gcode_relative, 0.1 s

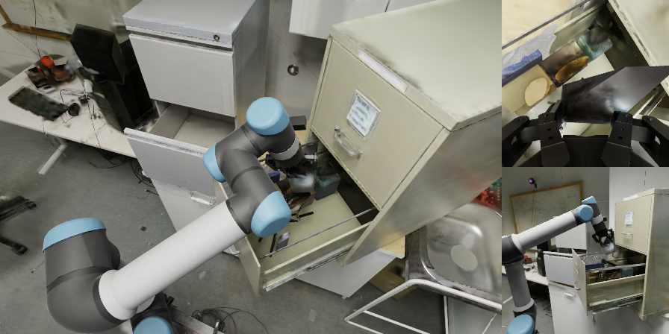R 505 -242 480, 34 -25 -91, 16 -94 31, 51. Camera 19 -301 1102, 57 23 -79, 39 -92 1

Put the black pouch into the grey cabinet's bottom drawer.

G91 G1 X7.2 Y26.8 Z2.3 A1.9 B-1.2 C-3.7 S11.7
